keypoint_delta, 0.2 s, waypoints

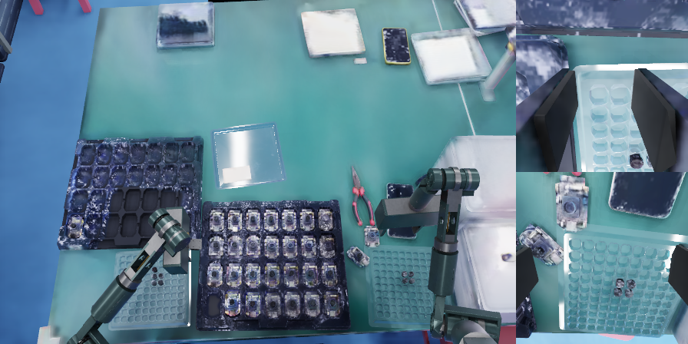R 347 1115 412, -1 100 -1, 100 1 7, 80. L -217 1189 376, 5 100 4, 4 4 -100, 31. Camera 1245, -2 89 46, 100 2 0

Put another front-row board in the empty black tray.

R500500500 L559496446511500493512501502
